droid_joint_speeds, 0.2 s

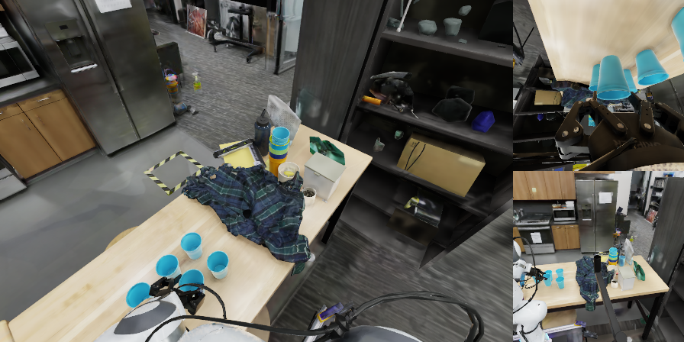R joints -9 -10 22 -150 -58 126 129, 438 -48 153, 20 -69 -70, 96 27 1, 73. Camera 142 37 904, 40 -56 -73, -80 -59 1

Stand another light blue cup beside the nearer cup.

[-0.03, 0.18, 0.02, 0.02, -0.17, 0.02, 0.22, 0.32]
